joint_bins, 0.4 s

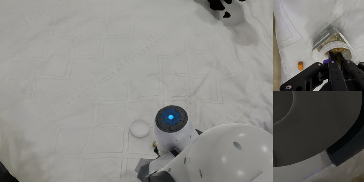R joints 21 33 -27 -129 9 160 59, 534 -113 94, 2 -20 -98, 94 33 -5, 9. Camera 268 243 1011, 49 -37 -79, -61 -80 0

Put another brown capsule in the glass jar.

129 129 127 128 130 128 126 0
